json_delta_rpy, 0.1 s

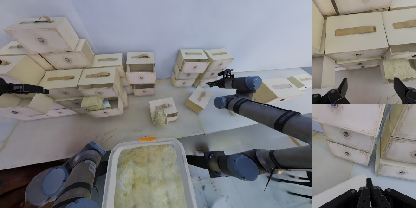R 607 -503 218, 66 20 -73, 35 -93 6, 0. L 366 541 435, 47 2 -88, 1 -100 -2, 88. Camera 89 17 785, 49 -6 -87, -5 -100 4

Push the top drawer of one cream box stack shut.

{"right": {"position": {"x": 13.1, "y": 21.7, "z": 18.2}, "rotation": {"roll": 1.1, "pitch": -1.9, "yaw": -3.2}}}
